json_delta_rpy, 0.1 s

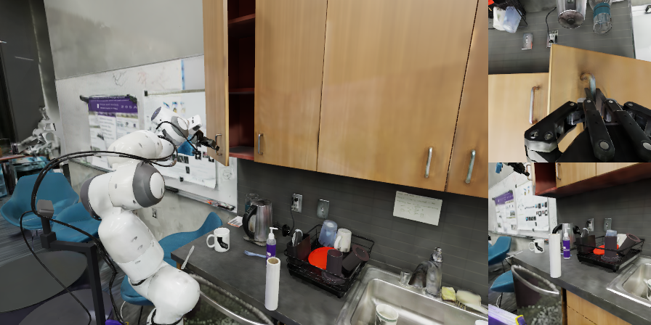R 567 56 591, 74 -44 -51, 51 86 0, 11. Camera -590 -442 794, 93 29 -22, 29 -96 0

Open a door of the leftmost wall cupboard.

{"arm": {"position": {"x": -8.0, "y": 21.5, "z": 0.1}, "rotation": {"roll": -0.1, "pitch": 0.1, "yaw": -0.7}, "grip": 0.00}}
